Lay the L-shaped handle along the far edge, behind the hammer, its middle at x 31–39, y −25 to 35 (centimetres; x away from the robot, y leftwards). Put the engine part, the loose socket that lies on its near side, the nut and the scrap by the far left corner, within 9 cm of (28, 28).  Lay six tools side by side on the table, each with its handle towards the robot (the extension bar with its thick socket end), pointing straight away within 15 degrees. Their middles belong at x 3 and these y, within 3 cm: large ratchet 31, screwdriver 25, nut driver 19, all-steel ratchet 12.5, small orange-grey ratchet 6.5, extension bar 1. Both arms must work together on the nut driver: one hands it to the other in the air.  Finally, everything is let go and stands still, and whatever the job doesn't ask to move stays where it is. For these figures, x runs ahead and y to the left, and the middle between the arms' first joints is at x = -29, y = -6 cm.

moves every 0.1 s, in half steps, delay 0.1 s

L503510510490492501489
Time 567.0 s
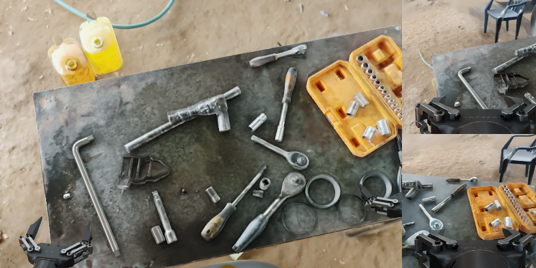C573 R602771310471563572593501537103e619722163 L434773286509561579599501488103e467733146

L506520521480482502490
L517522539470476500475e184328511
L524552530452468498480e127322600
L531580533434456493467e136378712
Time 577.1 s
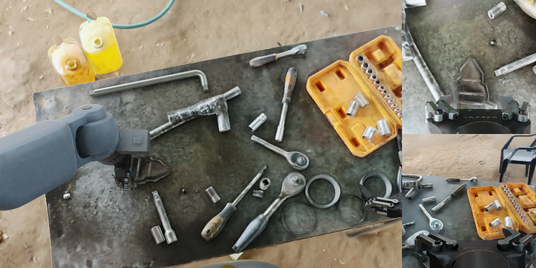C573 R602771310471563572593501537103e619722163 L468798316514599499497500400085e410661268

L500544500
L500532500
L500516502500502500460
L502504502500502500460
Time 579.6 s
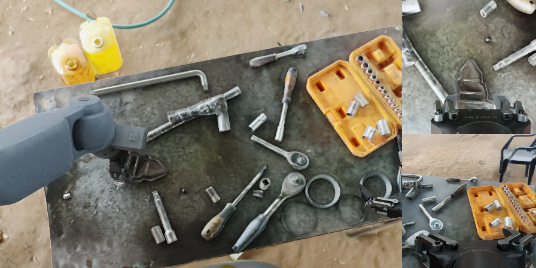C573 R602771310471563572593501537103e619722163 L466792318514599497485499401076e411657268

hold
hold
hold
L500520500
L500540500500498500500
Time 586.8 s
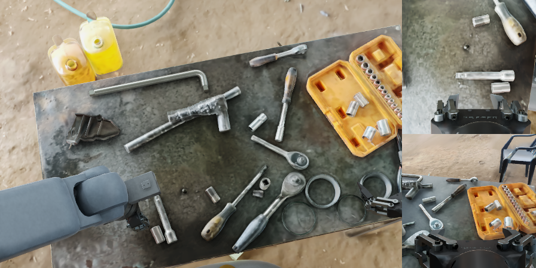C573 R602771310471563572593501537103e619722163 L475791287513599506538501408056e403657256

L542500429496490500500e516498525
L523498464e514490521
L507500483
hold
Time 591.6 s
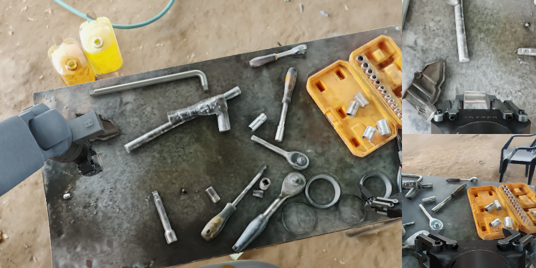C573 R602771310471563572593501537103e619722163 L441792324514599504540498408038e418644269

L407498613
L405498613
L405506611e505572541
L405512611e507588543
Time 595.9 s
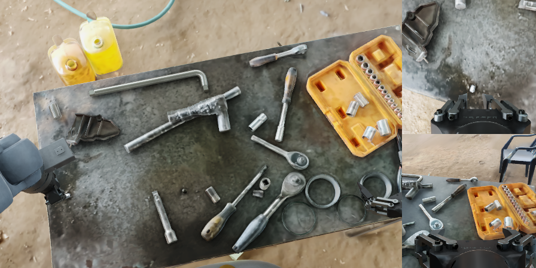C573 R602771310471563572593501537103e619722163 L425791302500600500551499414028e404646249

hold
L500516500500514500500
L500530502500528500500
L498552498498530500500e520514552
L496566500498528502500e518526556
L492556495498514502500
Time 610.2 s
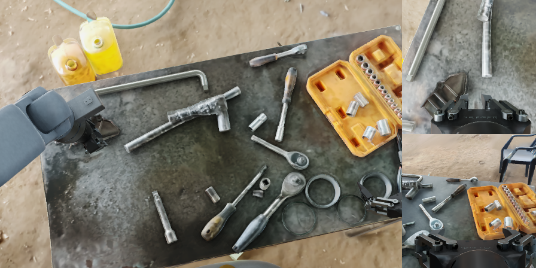C573 R602771310471563572593501537103e619722163 L454791330517598511552500415024e412652267

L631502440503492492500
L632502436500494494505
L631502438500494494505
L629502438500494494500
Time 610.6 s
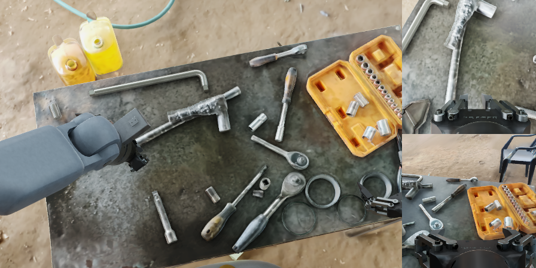C573 R602771310471563572593501537103e619722163 L480791321521597516559501420027e414654270

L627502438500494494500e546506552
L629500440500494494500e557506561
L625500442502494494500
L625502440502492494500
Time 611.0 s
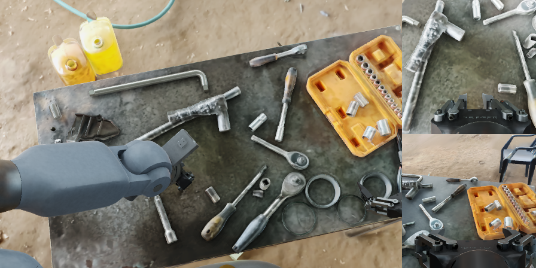C573 R602771310471563572593501537103e619722163 L505791312523595520565500424028e423658280

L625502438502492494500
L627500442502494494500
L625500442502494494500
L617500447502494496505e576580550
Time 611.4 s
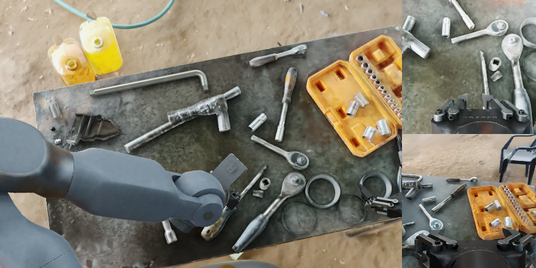C573 R602771310471563572593501537103e619722163 L530791302525594524571500429028e438668292

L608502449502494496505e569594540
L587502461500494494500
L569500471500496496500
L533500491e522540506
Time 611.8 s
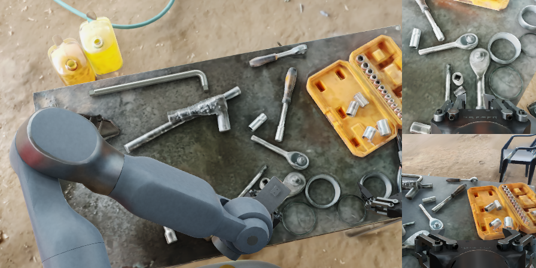C573 R602771310471563572593501537103e619722163 L546792294526593526573499432033e449680299

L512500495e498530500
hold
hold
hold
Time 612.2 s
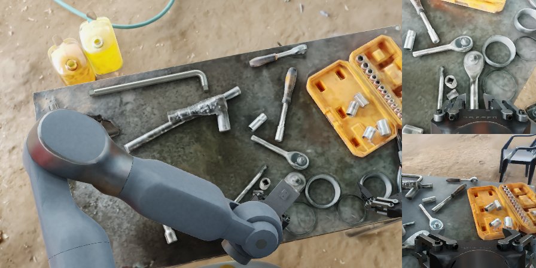C573 R602771310471563572593501537103e619722163 L549792293526593527574499432033e452685299

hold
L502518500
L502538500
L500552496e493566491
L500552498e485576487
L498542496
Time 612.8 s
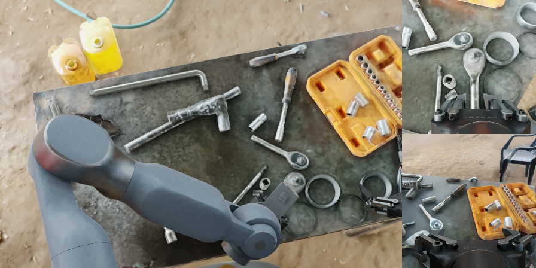C573 R602771310471563572593501537103e619722163 L549800293526593527573499432033e451693298

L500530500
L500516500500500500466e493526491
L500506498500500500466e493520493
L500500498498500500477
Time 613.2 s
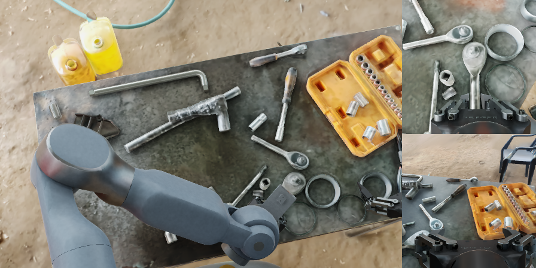C573 R602771310471563572593501537103e619722163 L549804293526593527573499432018e450699297

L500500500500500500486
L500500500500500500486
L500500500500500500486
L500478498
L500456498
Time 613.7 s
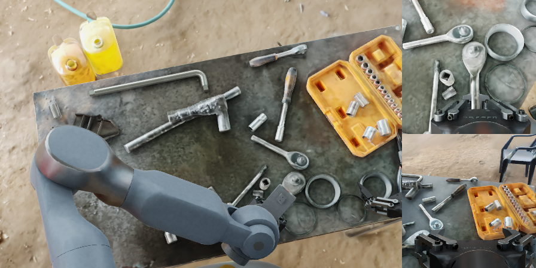C573 R602771310471563572593501537103e619722163 L549803293525593526574499433015e449699296

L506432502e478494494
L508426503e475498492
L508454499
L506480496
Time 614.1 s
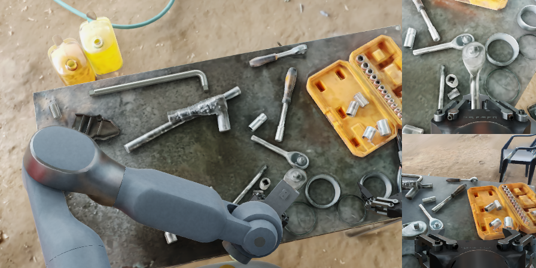C573 R602771310471563572593501537103e619722163 L549792293525593526574499432015e446698296

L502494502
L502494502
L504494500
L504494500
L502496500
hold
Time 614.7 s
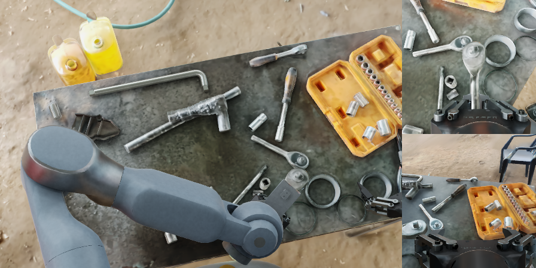C573 R602771310471563572593501537103e619722163 L549792293525593527574499432015e445697295

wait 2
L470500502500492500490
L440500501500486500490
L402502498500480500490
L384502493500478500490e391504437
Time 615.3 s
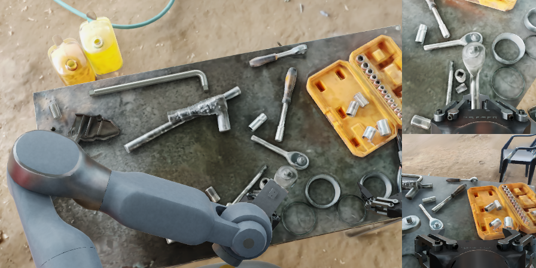C573 R602771310471563572593501537103e619722163 L538791294524593529580499439015e435697290

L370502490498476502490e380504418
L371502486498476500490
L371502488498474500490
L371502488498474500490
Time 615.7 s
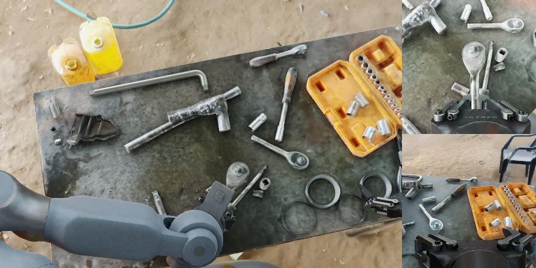C573 R602771310471563572593501537103e619722163 L511791293517593533589499455015e413695271

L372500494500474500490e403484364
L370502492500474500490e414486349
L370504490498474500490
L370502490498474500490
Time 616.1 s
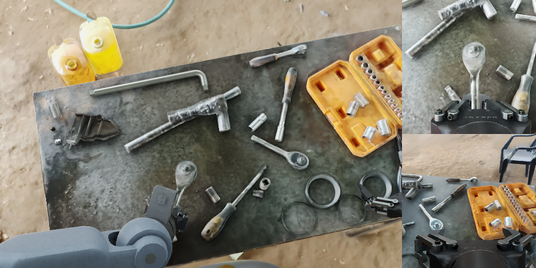C573 R602771310471563572593501537103e619722163 L485791293511593536596499473015e396690244

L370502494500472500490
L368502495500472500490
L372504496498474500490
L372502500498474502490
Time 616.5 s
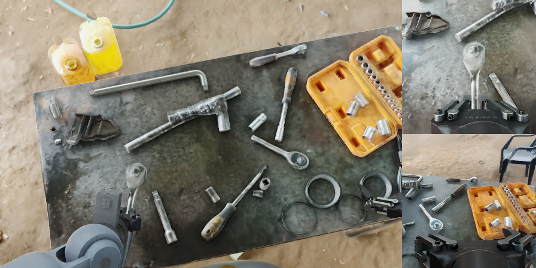C573 R602771310471563572593501537103e619722163 L459791292505593537600498491015e390684216

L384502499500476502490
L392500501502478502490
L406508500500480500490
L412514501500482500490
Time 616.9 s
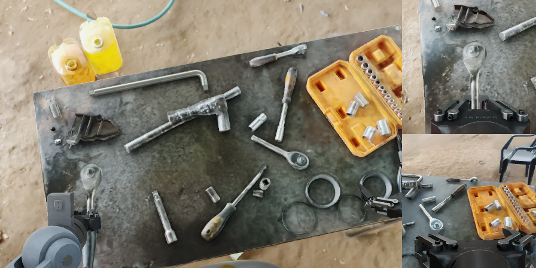C573 R602771310471563572593501537103e619722163 L438792291499593537600498506015e391681199

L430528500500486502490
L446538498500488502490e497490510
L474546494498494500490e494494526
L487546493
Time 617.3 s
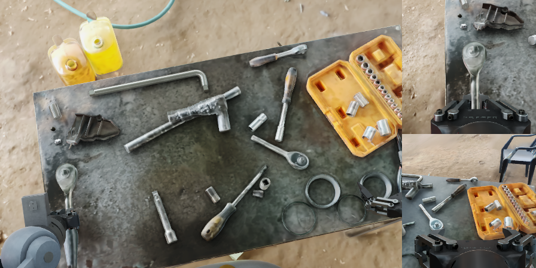C573 R602771310471563572593501537103e619722163 L428798292496592538599499514015e391680198

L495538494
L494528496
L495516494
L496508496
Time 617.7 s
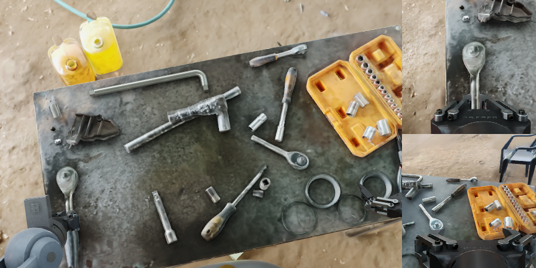C573 R602771310471563572593501537103e619722163 L427803292496593537599499514015e391680201

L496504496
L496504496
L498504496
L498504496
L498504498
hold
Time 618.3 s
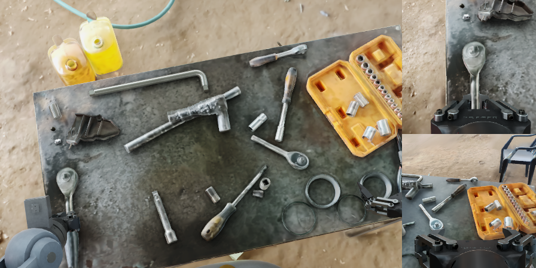C573 R602771310471563572593501537103e619722163 L427803291496593537599499514015e391680201

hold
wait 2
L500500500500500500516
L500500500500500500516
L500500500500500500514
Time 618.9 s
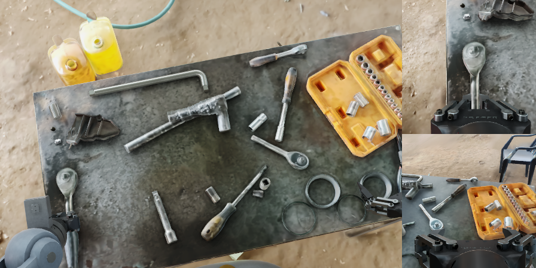C573 R602771310471563572593501537103e619722163 L427803292496593537599499514025e391680201

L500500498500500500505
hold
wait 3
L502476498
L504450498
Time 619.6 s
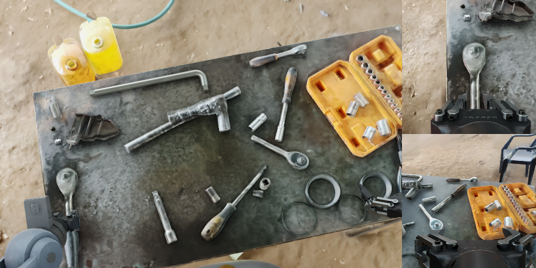C573 R602771310471563572593501537103e619722163 L427802291496593537599499514030e391680201

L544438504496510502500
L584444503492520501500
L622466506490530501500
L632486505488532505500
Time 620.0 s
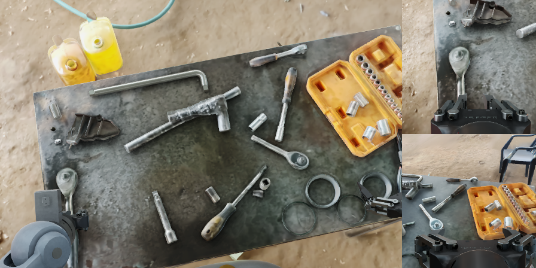C573 R602771310471563572593501537103e619722163 L440792291497595532600502503030e391682206

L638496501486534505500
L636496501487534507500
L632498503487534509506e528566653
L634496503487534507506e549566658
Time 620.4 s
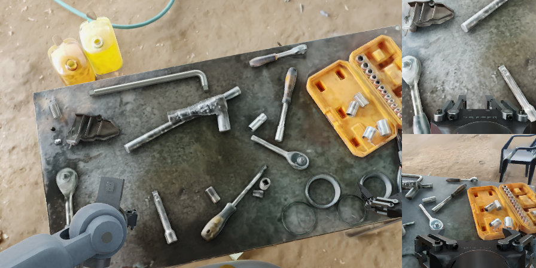C573 R602771310471563572593501537103e619722163 L468791291498598522597507478031e394691235

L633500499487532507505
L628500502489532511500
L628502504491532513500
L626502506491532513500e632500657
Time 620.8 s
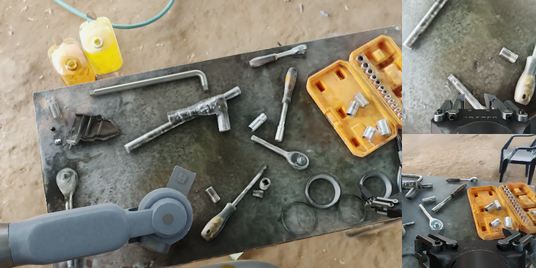C573 R602771310471563572593501537103e619722163 L495791290495599514589510455036e411700267

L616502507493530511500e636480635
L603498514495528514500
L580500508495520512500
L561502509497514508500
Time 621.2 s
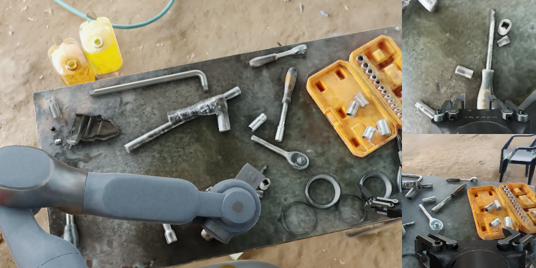C573 R602771310471563572593501537103e619722163 L517791289490599510577514438036e434699290

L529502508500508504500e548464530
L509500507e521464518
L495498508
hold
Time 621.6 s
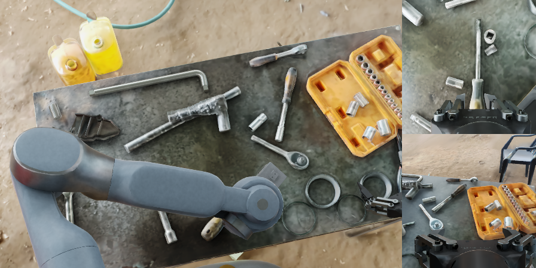C573 R602771310471563572593501537103e619722163 L521791290489599510574515435036e443696295

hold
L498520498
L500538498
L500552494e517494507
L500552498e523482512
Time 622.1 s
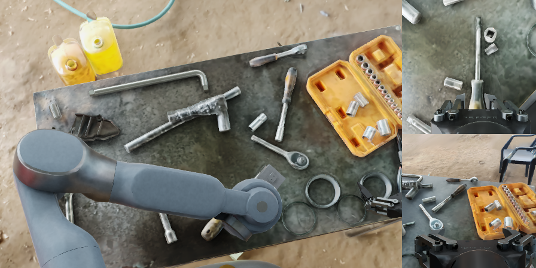C573 R602771310471563572593501537103e619722163 L522798289489599509575514435036e444698295

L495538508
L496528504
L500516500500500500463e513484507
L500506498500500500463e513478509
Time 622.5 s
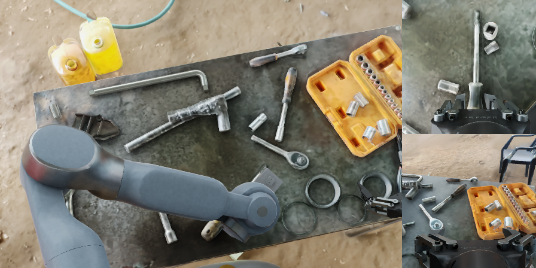C573 R602771310471563572593501537103e619722163 L521804289489599509575515435027e447696296

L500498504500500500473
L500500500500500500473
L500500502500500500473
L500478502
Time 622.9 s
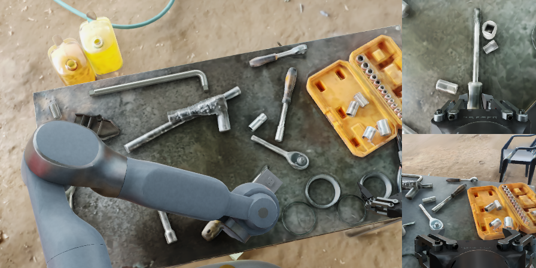C573 R602771310471563572593501537103e619722163 L521804290489599510575515435027e448692297

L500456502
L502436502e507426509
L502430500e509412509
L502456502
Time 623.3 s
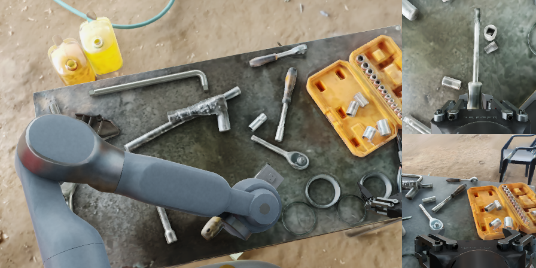C573 R602771310471563572593501537103e619722163 L520795290488599509575515435027e448686298

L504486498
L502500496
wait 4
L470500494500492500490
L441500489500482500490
